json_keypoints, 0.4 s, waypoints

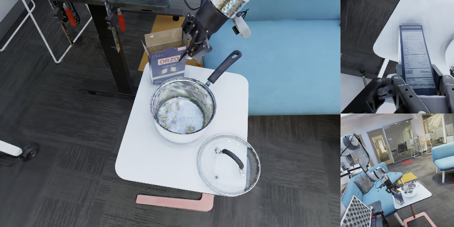R 365 340 102, 22 -53 -82, 92 39 0, 44. Camera 817 361 591, -45 -5 -89, -11 99 0
{"arm": {"points": [338.2, 403.7, 199.9, 335.8, 327.7, 101.8, 394.1, 352.7, 101.5]}}

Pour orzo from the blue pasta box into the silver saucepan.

{"arm": {"points": [342.3, 412.0, 190.5, 364.6, 342.8, 94.3, 385.0, 352.9, 94.5]}}
